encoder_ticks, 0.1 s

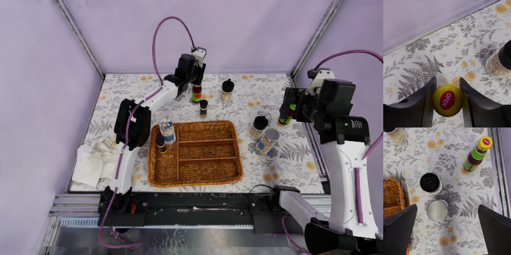R joints -7 58 73 -53 0 -1, 271 -336 304, 80 -8 -59, -10 -99 0, 85. L joints -28 132 112 -5 0 -2, 576 -9 169, 80 -43 -42, -47 -88 -1, 30. Camera -121 12 855, 50 2 -86, 1 -100 -2
1972,2703,2875,1450,2044,2039,85,1728,3552,3323,1989,2050,2027,30

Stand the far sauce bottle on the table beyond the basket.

1972,2703,2875,1450,2044,2039,85,1734,3551,3307,2016,2053,2027,17
